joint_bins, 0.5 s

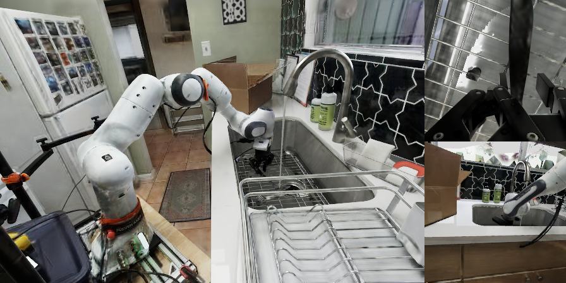R joints -2 49 -9 -91 15 135 95, 667 -100 52, -4 9 -100, 91 -41 -7, 40. Camera -119 -630 707, 60 67 -44, 70 -70 -12

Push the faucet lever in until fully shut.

132 105 122 117 124 118 125 114
